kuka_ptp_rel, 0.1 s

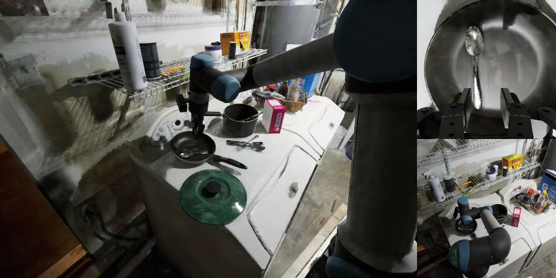R joints -181 -71 97 -123 -88 -71, 621 130 122, 11 4 -99, 94 -34 9, 29. Camera 84 481 537, 65 -50 -57, -61 -79 1

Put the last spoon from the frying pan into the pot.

GRIP(28.7)
